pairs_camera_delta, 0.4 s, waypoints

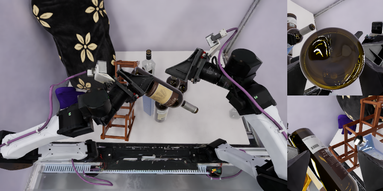R 106 -88 526, -81 -43 40, 47 -9 88, 84. L 0 -49 513, 52 -73 44, 44 -22 -87, 74. Camera 853, -3 -49 -87

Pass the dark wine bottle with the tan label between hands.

R: position x=+15 y=+37 z=-30 rotation rx=+22.6 ry=-1.6 rz=-15.3 grip=+1 | L: position x=+0 y=+0 z=+0 grip=-40
